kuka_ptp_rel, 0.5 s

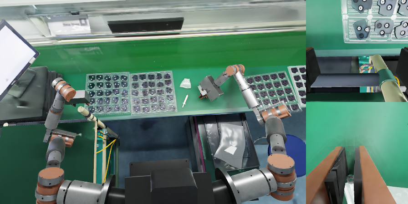R joints -50 57 65 -64 69 97 -96, 511 -301 21, -18 40 -90, 91 42 0, 7. L joints -119 -66 104 -114 -42 130 -44, 462 450 155, 0 -2 -100, 0 -100 2, 72. Camera 54 42 1263, 33 -1 -94, -6 -100 -1

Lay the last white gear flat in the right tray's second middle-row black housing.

R: PTP_REL {A1 3.64, A2 6.95, A3 -0.45, A4 -3.07, A5 -4.29, A6 -1.54, A7 17.40}
R: GRIP(2.1)
